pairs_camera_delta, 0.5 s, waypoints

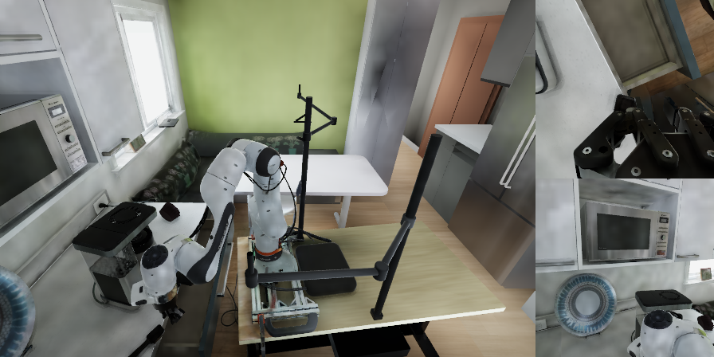R -346 488 899, -11 80 58, 88 35 -32, 35. Camera 976, 0 -87 -50

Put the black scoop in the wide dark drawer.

position x=-84 y=+38 z=-32 rotation rx=-5.2 ry=+13.2 rz=+2.0 grip=+20
